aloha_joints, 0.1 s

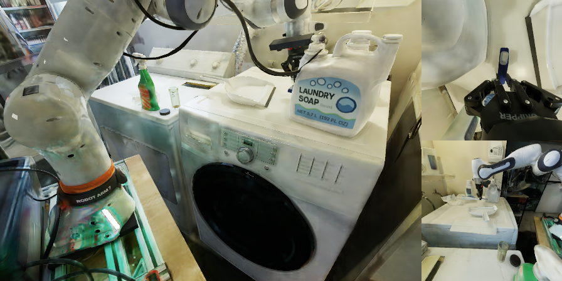R joints -3 46 14 -62 -22 109 -1, 771 31 142, 5 -20 -98, -24 95 -20, 24. Camera 86 -484 429, 39 73 -56, 86 -51 -7
[-0.044, 0.796, 0.238, -1.084, -0.383, 1.896, -0.025, 0.28]

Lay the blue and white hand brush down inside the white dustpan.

[-0.047, 0.775, 0.241, -1.098, -0.375, 1.888, -0.031, 0.00]
